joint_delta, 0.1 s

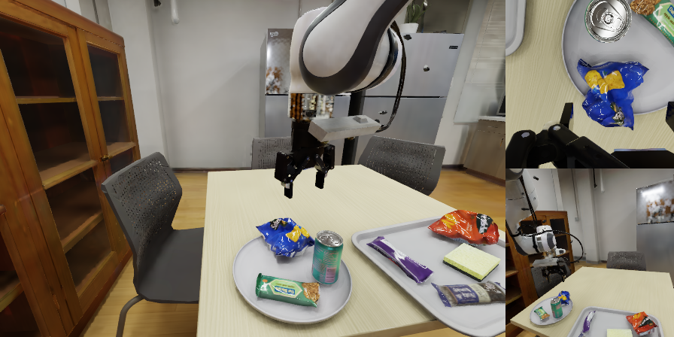R joints -14 26 25 -117 -22 141 13, 591 102 183, 3 -3 -100, -17 98 -3, 88. Camera 196 364 394, 90 -31 -32, -33 -95 0

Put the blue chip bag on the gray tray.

R541639471634480490492499
